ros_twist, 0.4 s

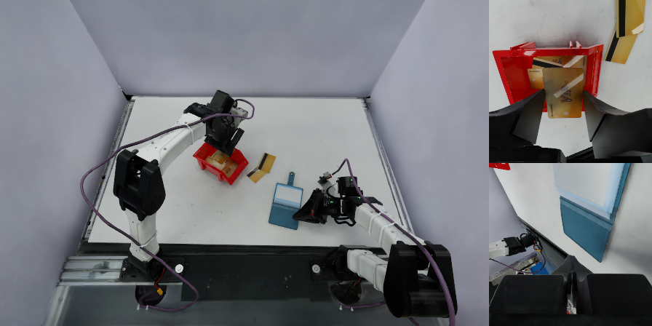R 163 -169 52, 25 74 -62, -21 -59 -78, 0. L 388 82 124, 33 -24 -91, -57 -82 1, 53. Camera -110 8 857, 51 0 -86, 0 -100 0

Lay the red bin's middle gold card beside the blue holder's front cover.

right_twist: {linear: {x: 0.049, y: 0.012, z: 0.070}, angular: {x: -0.10, y: -0.25, z: 0.19}}
right_gripper: {position: 0.078}
left_twist: {linear: {x: -0.002, y: -0.001, z: 0.002}, angular: {x: 0.00, y: 0.00, z: 0.01}}
left_gripper: {position: 0.042}
